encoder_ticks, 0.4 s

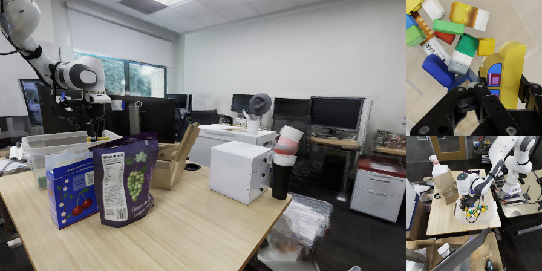R joints 39 19 -14 -113 8 133 71, 548 270 125, 0 2 -100, 76 65 1, 40. Camera 126 -591 351, 80 56 -21, 58 -82 4
2496,2265,1887,757,2137,3564,2857,40

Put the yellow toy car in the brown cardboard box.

2487,2183,1859,788,2110,3479,2880,0
